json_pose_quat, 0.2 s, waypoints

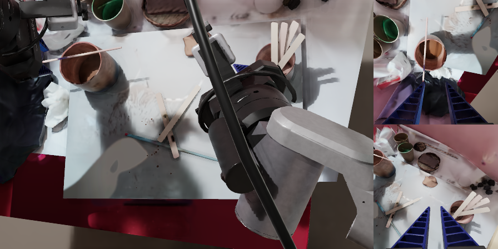R 343 -84 154, 62 37 -70, 53 -85 1, 21. L 371 221 162, 0 0 -100, -97 -26 0, 40. Camera 136 -204 859, 17 25 -95, 4 -97 -25
{"right": {"position": [0.343, -0.084, 0.154], "rotation": [0.101, -0.885, -0.254, -0.377], "gripper": 0.021}, "left": {"position": [0.371, 0.221, 0.162], "rotation": [0.002, 0.794, -0.608, 0.001], "gripper": 0.040}}

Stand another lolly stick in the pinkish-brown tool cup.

{"right": {"position": [0.340, -0.069, 0.140], "rotation": [0.114, -0.872, -0.329, -0.344]}, "left": {"position": [0.371, 0.220, 0.162], "rotation": [0.001, 0.793, -0.609, 0.000]}}
